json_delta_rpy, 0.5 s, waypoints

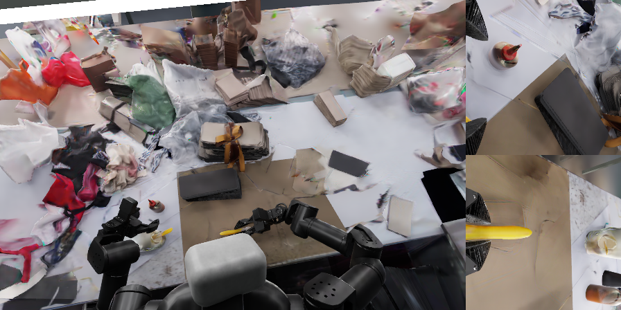R 316 -51 41, -12 78 -62, 99 14 -2, 20. L 373 323 171, 54 -29 -79, -51 -86 -3, 92. Camera 57 -19 1247, 48 -2 -88, -4 -100 0

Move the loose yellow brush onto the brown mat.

{"right": {"position": {"x": -28.8, "y": 97.9, "z": -4.7}, "rotation": {"roll": -7.1, "pitch": -2.1, "yaw": 4.1}, "grip": 0.02}, "left": {"position": {"x": -0.2, "y": -0.1, "z": -0.3}, "rotation": {"roll": 0.0, "pitch": -0.1, "yaw": -0.1}}}
